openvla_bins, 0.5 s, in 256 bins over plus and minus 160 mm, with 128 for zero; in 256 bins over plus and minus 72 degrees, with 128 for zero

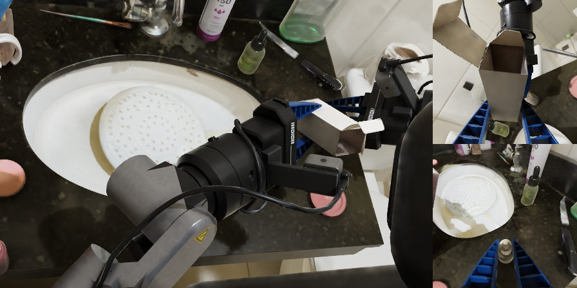R 177 -53 867, -89 -10 45, 36 -77 53, 19. L 136 -32 736, 72 -38 58, 7 87 48, 40. Camera 721, 27 -45 -85

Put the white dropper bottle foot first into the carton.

135 118 108 128 128 129 29 128 128 128 128 128 128 88
